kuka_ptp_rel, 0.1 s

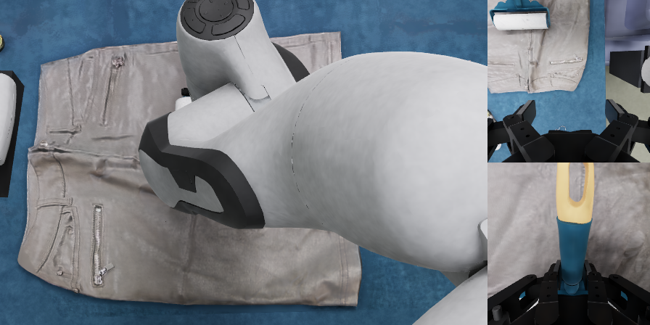R joints 37 21 -7 -128 1 148 72, 473 10 66, 0 -4 -100, -100 -3 0, 25. L joints 0 -42 0 -154 -1 112 46, 327 246 315, 0 -1 -100, -100 2 0, 85. Camera 152 0 869, 34 0 -94, -1 -100 0

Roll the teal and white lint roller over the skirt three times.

R: GRIP(0.0)
